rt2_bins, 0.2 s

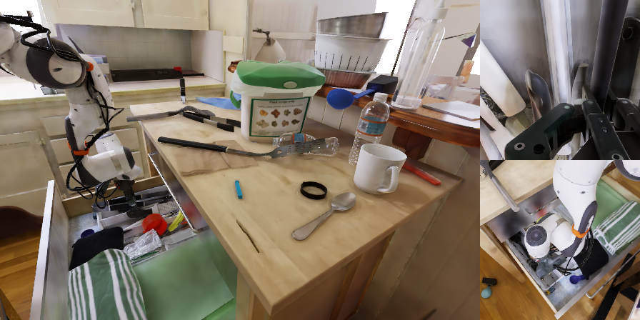R 511 255 -378, 14 -5 -99, 36 93 0, 14. Camera 197 -634 310, 66 58 -47, 68 -73 4

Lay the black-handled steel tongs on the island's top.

0 126 128 130 127 129 128 254
